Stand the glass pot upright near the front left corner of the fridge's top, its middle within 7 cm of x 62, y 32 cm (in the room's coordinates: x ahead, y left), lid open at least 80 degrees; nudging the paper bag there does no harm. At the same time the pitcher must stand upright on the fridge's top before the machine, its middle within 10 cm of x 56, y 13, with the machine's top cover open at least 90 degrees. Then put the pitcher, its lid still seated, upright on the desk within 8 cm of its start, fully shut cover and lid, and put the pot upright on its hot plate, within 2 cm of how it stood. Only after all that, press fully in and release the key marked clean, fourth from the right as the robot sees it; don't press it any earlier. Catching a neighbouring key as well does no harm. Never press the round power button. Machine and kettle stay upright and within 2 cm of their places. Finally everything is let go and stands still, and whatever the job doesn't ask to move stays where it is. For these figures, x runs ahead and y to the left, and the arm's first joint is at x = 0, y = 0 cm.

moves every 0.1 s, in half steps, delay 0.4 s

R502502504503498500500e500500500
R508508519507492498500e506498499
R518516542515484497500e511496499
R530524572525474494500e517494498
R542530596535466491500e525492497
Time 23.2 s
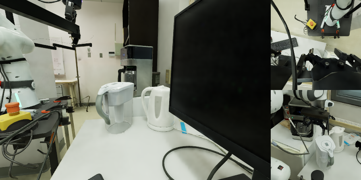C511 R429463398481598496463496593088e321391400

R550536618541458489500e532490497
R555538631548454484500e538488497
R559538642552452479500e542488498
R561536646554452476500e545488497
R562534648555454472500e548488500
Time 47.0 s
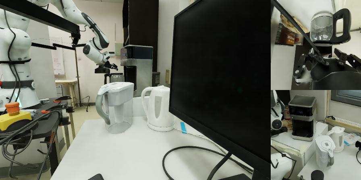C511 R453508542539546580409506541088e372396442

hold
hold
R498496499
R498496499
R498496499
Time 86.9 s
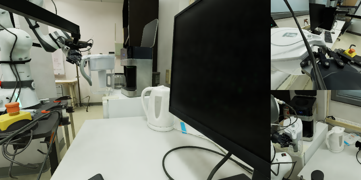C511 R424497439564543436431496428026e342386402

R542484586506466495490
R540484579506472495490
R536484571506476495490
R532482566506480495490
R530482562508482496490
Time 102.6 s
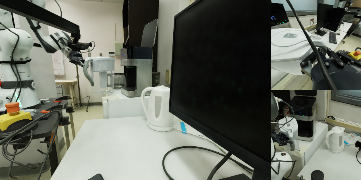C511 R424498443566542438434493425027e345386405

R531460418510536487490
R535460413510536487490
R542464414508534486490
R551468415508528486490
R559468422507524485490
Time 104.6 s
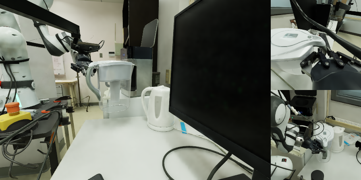C511 R453510390553542427421494439027e355386405

R538564487511478493490
R536566496511486493490
R534544501511494493490
R533536506509498492490
R534530511510500490490
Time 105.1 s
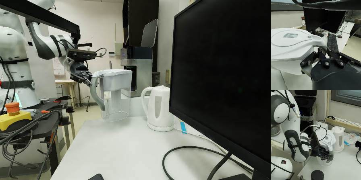C511 R459522383570542443439495421027e365388409

R532516515510498490490
R529512515510498490490
R526508513509500489490
R524502511509500489490
R524500511509500489490
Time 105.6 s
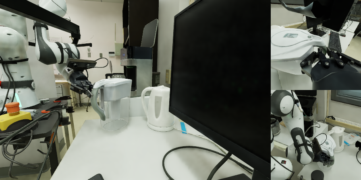C511 R460533381571543444441494420027e378392417

R524496511509500489490
R525494510509500489490
R523496510509500489490
R521500512507500491490
R519502512507498491490
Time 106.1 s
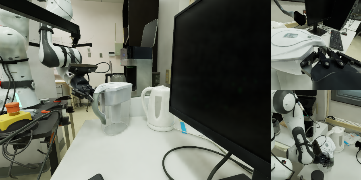C511 R460537382571544445441495420027e384395421

R517504514506498492490
R517504514505498494490
R516506515505498494490
R516504515505498494490
R513502515505498497490e505502497
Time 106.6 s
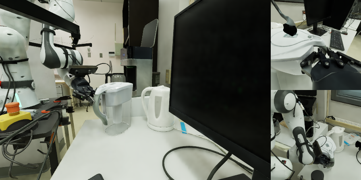C511 R461539381571543445440497420027e387396423

R513502515505498497490e502500494
R510502516507498498490
R509502515507498498490
R509502515507498498490
R509502515507498498490
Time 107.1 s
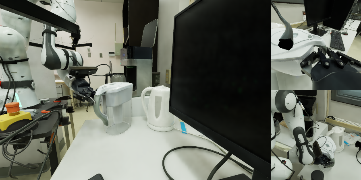C511 R462539381572541444440497420026e388397424

R507500513507498498490
R505500509506500499490
R503500505506500499490
hold
hold
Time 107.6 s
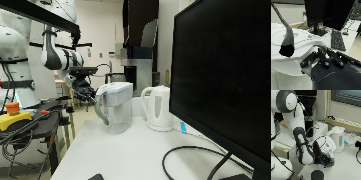C511 R463539382573541445441498419026e389397424

hold
hold
hold
hold
hold
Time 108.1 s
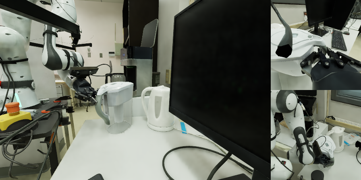C511 R463539383573541446441499419026e389397424

hold
hold
hold
hold
hold
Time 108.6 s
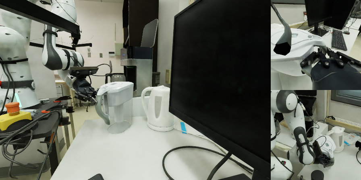C511 R463540383573542446441500419026e389397423

R498498499500500500514
R498498499500500500513
R498498499500500500513
R494500495498500503506
R489506491496500505500
R489506491495500503500
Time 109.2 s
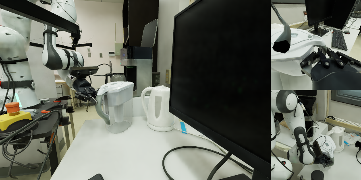C511 R464539383573542447441501419030e388397423

R493506492495500503500
R498504493
R499504494
R499504494
R499504494
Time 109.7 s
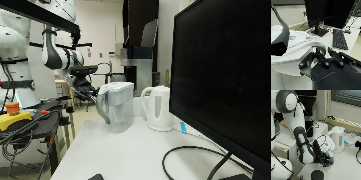C511 R463539384573542447441502420040e387397423

R490502500
R482502506
R468500518
R458496531498504499500
R452480546498510499500
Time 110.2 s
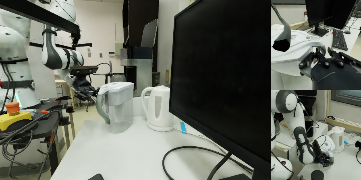C511 R463539384573542447441500419040e387397423

R448462556500516497500
R453436567500526497500
R456416572501534496500
R461398579503534492500
R466388583505532491500
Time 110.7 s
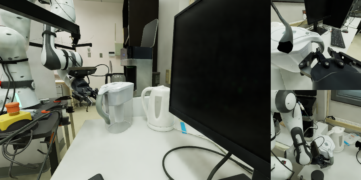C511 R457540387570544443437499422040e384395424

R474380586510522487500
R479374588514514485500
R484368592518504481500
R486364593520498478500
R487362594521494476500
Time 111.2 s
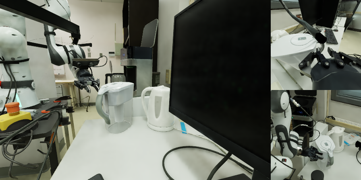C511 R452525402558543431422502437040e370390420

R486364593523494474500
R497366589526494477500
R506368586527494478500
R527370579532496482500
R545372576535498484500
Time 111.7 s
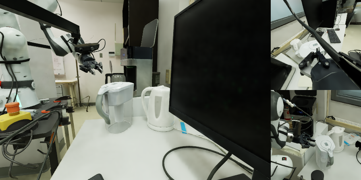C511 R454502420564543436424521438040e352386408

R558376576540496488500
R568382579543496490500
R574386578545496492500
R577388578545496492500
R577390580542494492500
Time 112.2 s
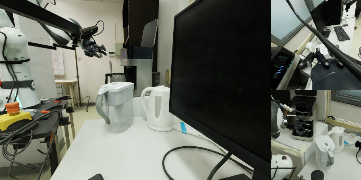C511 R460478435572546448431542441040e340387396

R577392583542494492500
R579394587543494493500
R582396590543494493500
R587396590543494493500
R590398593542494492500
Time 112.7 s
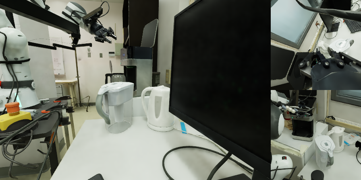C511 R474455447578551464437562453040e339388393

R593406598541494494500e559486561
R596414605539492495500e567488570
R593438605534490501500
R591460601529490502500
R587474596525490504500
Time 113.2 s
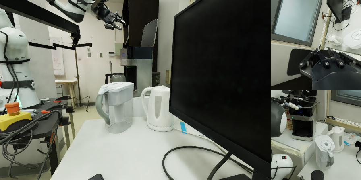C511 R489433459583553482444577471040e344387396

R584488601522488507500
R578494602519486508500
R572498597518486506500
R562502586513488505500
R551504578512490504500
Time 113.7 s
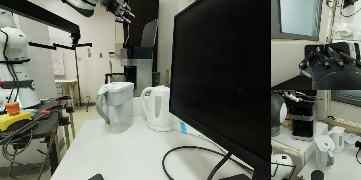C511 R502422472583555498445582483040e353386405

R541504568509490505500
R533504561508492503500
R528506555506494505500
R523506551505494504500
R520508549505494504500
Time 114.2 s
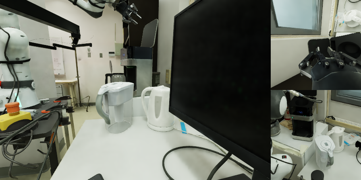C511 R512421482581557509444582487040e362387413

R519508548506494502500
R517510546506494502500
R516510545505496504500
R512512540
R507512536
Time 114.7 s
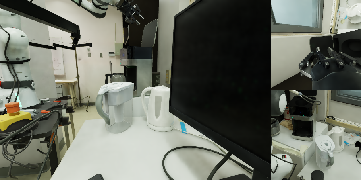C511 R516420486580558513443581488040e365388417

R504512534
R503512532
R501512531
R501514531
R502512527
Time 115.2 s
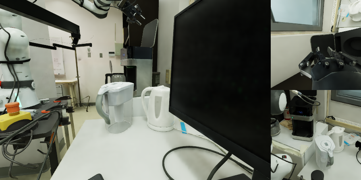C511 R518419488580558515443581489040e367388419

R504510518
R502504507
hold
R499498494
R498498496
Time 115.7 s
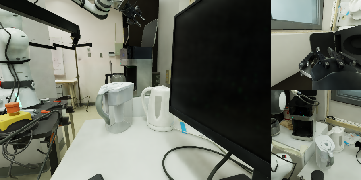C511 R518421492579559516442581489040e368389421

R497500498
R496500499
R496500499
R496500499
R496500499
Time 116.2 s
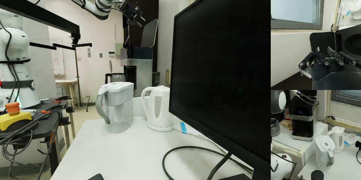C511 R519421492579559516442581489040e368389422

R496500499
R496500499
R505500504500500500540
R517498508500500500540
R535498517500500500537
R556498526500500500528
R574502532498500499520
R590508535497502498511
R593514534
R591518533497504498500
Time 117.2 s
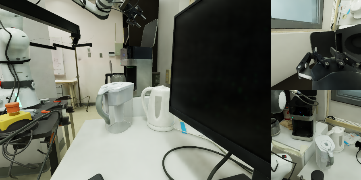C511 R519420493579559517442581489064e369389423

R579524529
R568530523
R553532513
R538532507
R524526501
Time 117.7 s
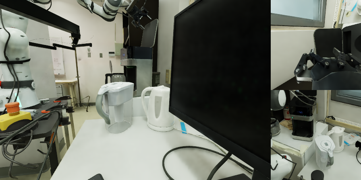C511 R531422500579559517442581489080e378394432

R514518498
R503514492
R494514488
R479514481
R464514474501504498500
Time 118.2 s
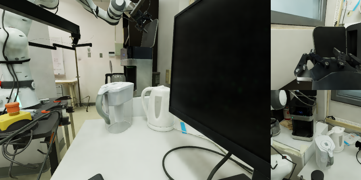C511 R536427502579560516442580488080e382397436

R447514467501506498500
R434516461504510498500
R420518456504512498500
R412522454505514497500
R405530446505516497500
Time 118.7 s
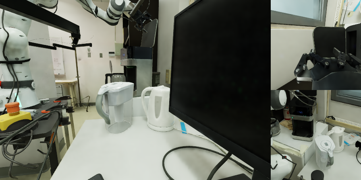C511 R534427500580559515443581487080e380396434

R399536441508520496500
R417534450507516498500
R419538447507518498500
R420540443505520497500
R428540446505522497500
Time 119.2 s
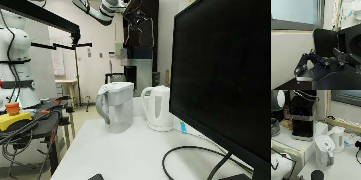C511 R521428493583555508446584491080e371391426

R425546449505520494500
R425552449505520494500
R433550455505516494500
R437560461505512494500
R439566465505510494500
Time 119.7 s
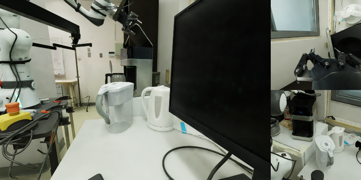C511 R511434485585553499447585498080e364387416

R453550473505508494500
R458550475504506495500
R464546477504504495500
R463542476504502495500
R461536475504502495500
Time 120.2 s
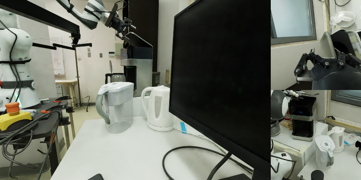C511 R500446478585552492448586503080e359386409

R457520474504502495500
R457506474505502494500
R458498475505500494500
R468494480505500494500
R472492481505500494500
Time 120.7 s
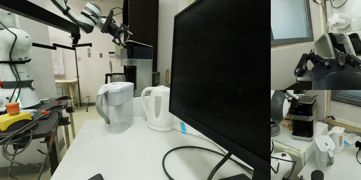C511 R494455476585552491448585503080e357386406

R476490482502502494500
R476492482502502494500
R475494483
R475496483
R478496483
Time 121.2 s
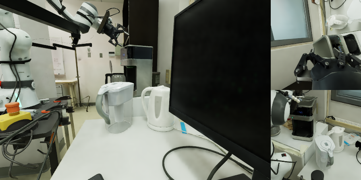C511 R490455473585552492448585504080e354386402

R484496485
R488496486
R491496488
R495496491
R496496492
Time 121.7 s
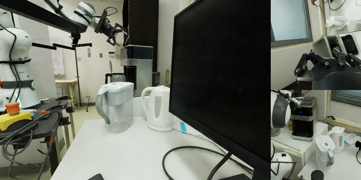C511 R486455472585552492448585504080e352387399

R496496492
R496498492
R497500495
hold
hold
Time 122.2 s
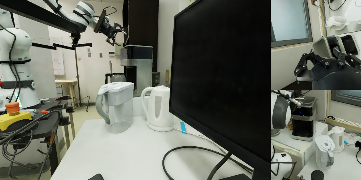C511 R486454471585551492449586504080e351387398

hold
hold
hold
R487506507498504503485
R473510512495508509485
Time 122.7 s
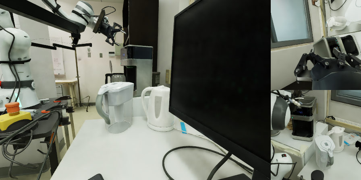C511 R485454470586550491450587505080e350387397

R452520523492516517489
R434528532490520523500
R417536544485524532500
R410542554482526536500
R412544561480526545500
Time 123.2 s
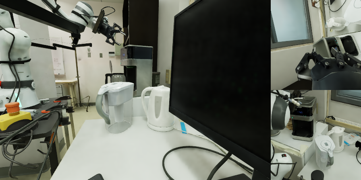C511 R483454471586550488450586506066e350387398

R419544568479524550500
R428546573480522555500
R435546576482520559500
R440546580487518566500
R445546584491514569500
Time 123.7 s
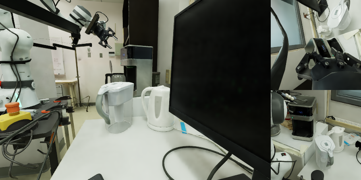C511 R466461476571564470436576510065e351386403

R451544586499508573500
R454542588505504575500
R462542587515498575500
R468540587523494574500
R478538584537490570500
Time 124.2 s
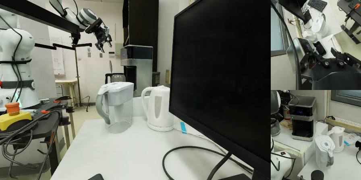C511 R451469486539582458414549517065e357387418

R482538582548488565500
R487536581564488555500
R493534581574488545500
R501534580585492528500
R502538572589498516500
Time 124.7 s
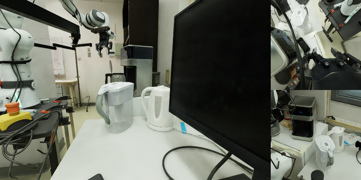C511 R440479500494596472402499520065e364390430

R501538564591506500500
R501532554591514490500
R502528542584522480500
R507526533577530473500
R514526524566536470500
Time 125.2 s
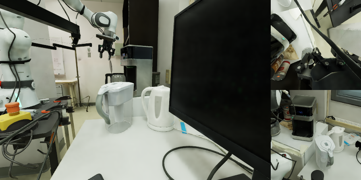C511 R439486514473594520405471510065e366390428

R518526522559540470500
R525528517551542471500
R533528513544540473500
R532522505529530479500
R542524502526530480500
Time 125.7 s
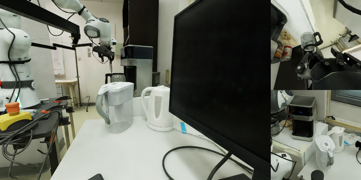C511 R441492523492574567404475516065e363388422

R550526504528532481500
R553530503528532481500
R553536501528530481500
R545528497518520486500
R539518495509512489500
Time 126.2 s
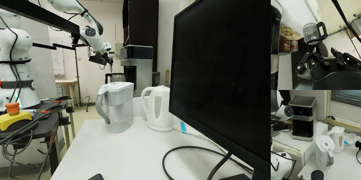C511 R444495526512556582407478529065e362388423

R531508493502506491500
R526500495502506491500
R525498497502504491500
R524500496499504492500
R521502496498504493500
